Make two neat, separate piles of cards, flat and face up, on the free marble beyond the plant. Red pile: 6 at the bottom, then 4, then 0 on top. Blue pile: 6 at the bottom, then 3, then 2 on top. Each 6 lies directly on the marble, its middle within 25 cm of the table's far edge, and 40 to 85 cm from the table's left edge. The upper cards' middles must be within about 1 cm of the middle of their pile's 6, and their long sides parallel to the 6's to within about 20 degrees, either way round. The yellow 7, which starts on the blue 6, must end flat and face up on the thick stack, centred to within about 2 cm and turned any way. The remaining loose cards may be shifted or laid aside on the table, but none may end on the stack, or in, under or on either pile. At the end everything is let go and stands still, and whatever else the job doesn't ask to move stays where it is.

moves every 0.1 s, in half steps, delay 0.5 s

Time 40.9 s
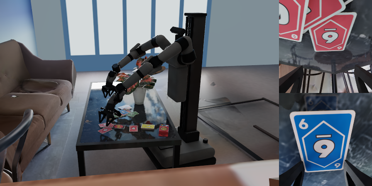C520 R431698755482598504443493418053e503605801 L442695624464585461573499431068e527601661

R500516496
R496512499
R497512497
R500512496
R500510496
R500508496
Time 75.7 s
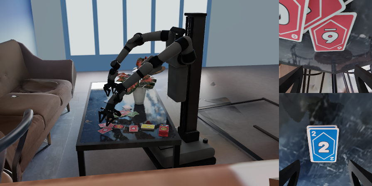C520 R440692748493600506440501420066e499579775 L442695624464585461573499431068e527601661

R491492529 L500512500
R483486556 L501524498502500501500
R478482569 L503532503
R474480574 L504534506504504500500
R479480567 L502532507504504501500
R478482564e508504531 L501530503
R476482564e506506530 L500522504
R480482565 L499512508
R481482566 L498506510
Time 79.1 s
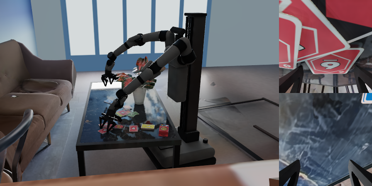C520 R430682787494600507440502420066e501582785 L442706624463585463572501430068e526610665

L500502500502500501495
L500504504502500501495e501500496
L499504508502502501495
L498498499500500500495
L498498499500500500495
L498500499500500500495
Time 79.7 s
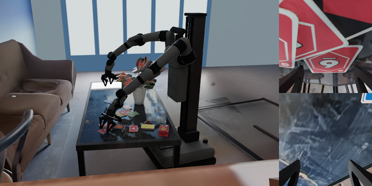C520 R430682787494600507440502420066e501582785 L442705623463585463572501431065e525610665

L499500502500500500495
L501502503501500498495
L500500500503500499495
L503498499502500501495
L503496497500502500507e508492479
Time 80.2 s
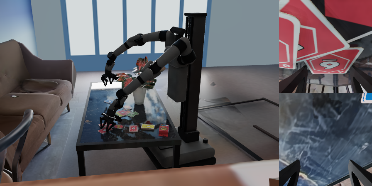C520 R430682787494600507440502420066e501582785 L442706624463585463572501430055e526610664

L508492484
L513490471
L519492460
L519490456
L515480465
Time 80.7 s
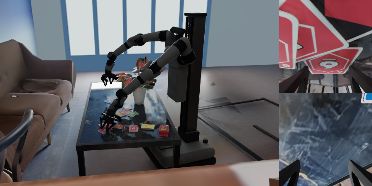C520 R430682787494600507440502420066e501582785 L442706624463586464571501430053e526610664

L507470475
L499444485
L496426488
L492444486
L494472483
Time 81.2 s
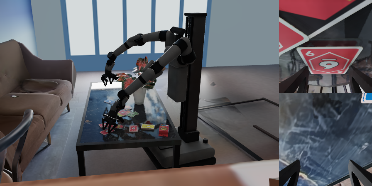C520 R430682787494600507440502420066e501582785 L447705618464586464571500430053e529607658

L501498492
L501500492
L501498492
L500496494
L500496494
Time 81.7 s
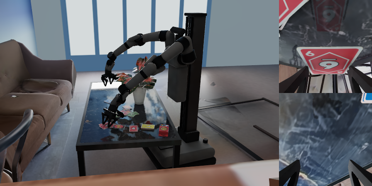C520 R430682787494600507440502420066e501582785 L447694617462586465570502429053e532598653

L498496495
hold
hold
hold
hold
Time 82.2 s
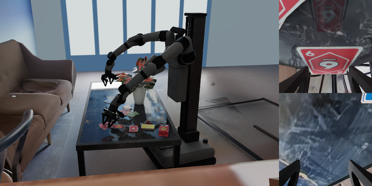C520 R430682787494600507440502420066e501582785 L447695616463586464571501429053e532598653

L498498529
L494496560
L491494584
L488490581
L491490574
L493492574
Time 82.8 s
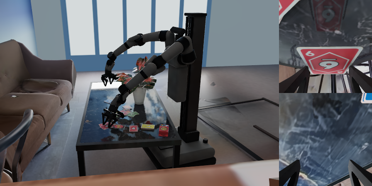C520 R430682787494600507440502420066e501582785 L448695616463585463572501430053e532598653

L494494579
L493492581
L492492578500504500500
L491494580
L494496579
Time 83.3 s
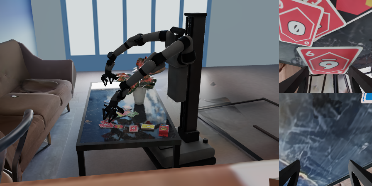C520 R430682787494600507440502420066e501582785 L446693633463585463572501431053e532593653

L495496581
L495498581
L495500581
L495502581501504498500
L496506584
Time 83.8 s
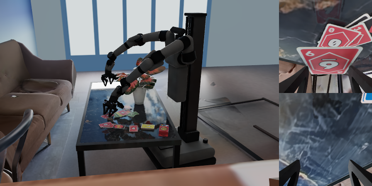C520 R430682787494600507440502420067e501582785 L444692651463585463571501430053e530591657

L493508585e486518525
L496510584e486522525
L497512580
L497512582
L493510585
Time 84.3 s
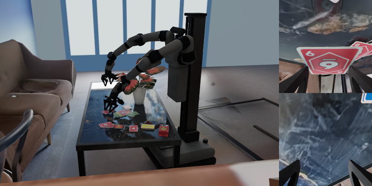C520 R430682787494600507440502420067e501582785 L443691668463585462570499429053e527592664

L491508580500504500500
L494508579
L495508575
L497506552
L497504542
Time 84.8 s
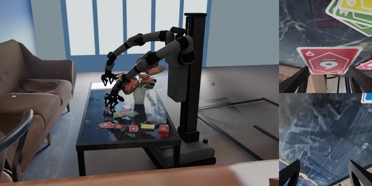C520 R430682787494600507440502420067e501582785 L442694688464586463570500429053e523596671

L494504532
L494502534
L498502538
L499502532
L499502521
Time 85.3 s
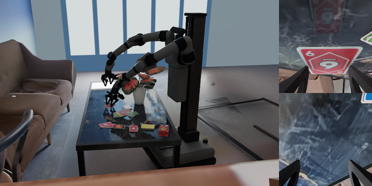C520 R430682787494600507440502420067e501582785 L441695704463586464569499428053e521601681

L498500516
L496500516
L496500516
L498500516
L500500517
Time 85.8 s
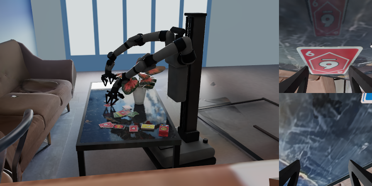C520 R430682787494600507440502420067e501582785 L440696710463586464569499428053e520603685

L499500513
L499500508
hold
hold
hold
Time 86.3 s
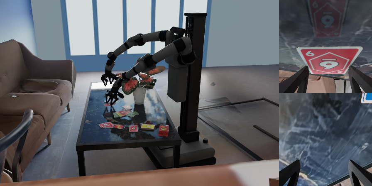C520 R430682787494600507440502420067e501582785 L439697713463586464569499428053e520604687

L500500504
hold
hold
hold
L499514502
L500526500
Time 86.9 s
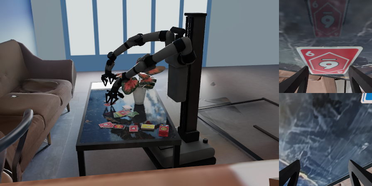C520 R430682787494600507440502420067e501582785 L439697714463586464569499428053e520604688

L502530501
L500524504
L500518506
L500516506
L499514504
L497512501
L499512502
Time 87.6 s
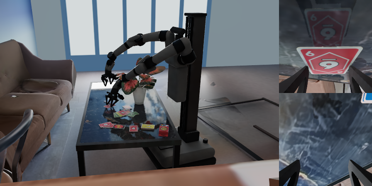C520 R430682787494600507440502420067e501582785 L439701713464586463570499429053e520607690

L497510501
L499510504
L497506503e500510494
L499502504e499508491
L503504499
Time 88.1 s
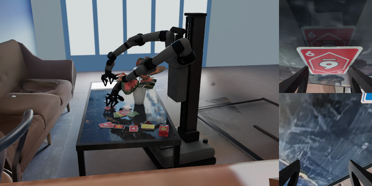C520 R430682787494600507440502420067e501582785 L439704714464586463570499429053e521610691

L504504495
L502502494
L501502496
hold
hold
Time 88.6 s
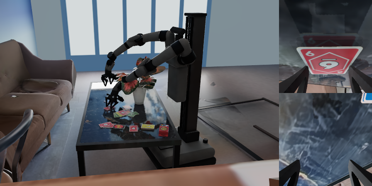C520 R430682787494600507440502420067e501582785 L439705715462585464570500428053e521612691

hold
L500500500498502499520
L500500500498502499520
L500500500500500500512
hold
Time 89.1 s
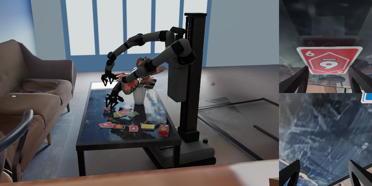C520 R430682787494600507440502420067e501582785 L439705714463585464570500428053e521612691

hold
hold
L505458493503494499500
L509416486503488499500
L513418456501484503500
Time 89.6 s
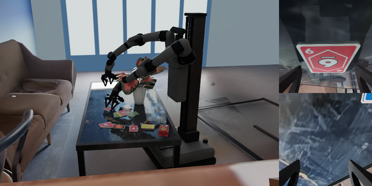C520 R430682787494600507440502420067e501582785 L439705714463586464569499428072e521611690

L521450433501482503500
L532478422501482498500
L534486421501482498500
L533488429503482499500
L535494430503482499500
L536496428503482499500
L536496428503482499500
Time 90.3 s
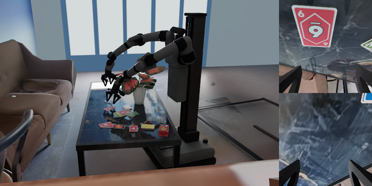C520 R430682787494600507440502420067e501582785 L444692708467587463576501435072e521600680

L534496432504482501500
L534496432504482501500
L536496432504484500500
L534494432504484501500
L534494432504482501500
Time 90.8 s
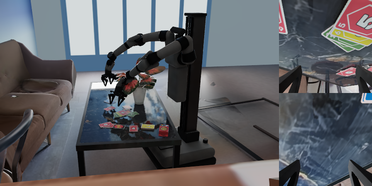C520 R430682787494600507440502420067e501582785 L454690692476589461585500447072e525595667

L536494432504482501500
L534494434504482501500
L534494432504482501500e536492456
L536494432504482501500e539494455
L536496432504482501500
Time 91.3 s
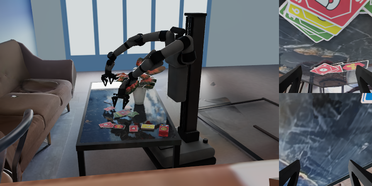C520 R430682787494600507440502420067e501582785 L463690676482590461592501460072e531591656

L534496434504484501500
L535496436504484500500
L535494436504482500500
L534492438504482501500
L533492440504484501500
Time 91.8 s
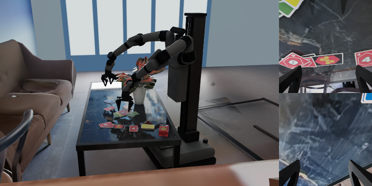C520 R430682787494600507440502420067e501582785 L473689659489591461597500475072e539588645

L533494440506484502500
L529504445506484502500
L523510455504486501500
L519514467504490501500
L515514472504492501500
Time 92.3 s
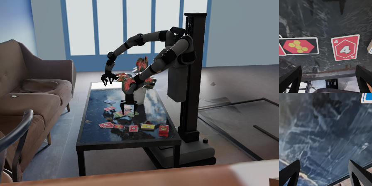C520 R430682787494600507440502420067e501582785 L483689643497592462599499490072e548585638

L511510472502492501500
L504512484
L497516497
L496516500
L494514500
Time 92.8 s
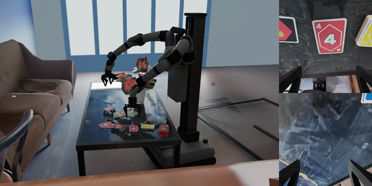C520 R430682787494600507440502420067e501582785 L490690633501594465600499501072e554585634

L493512502
L494512500
L494512500
L492508499
L492502499
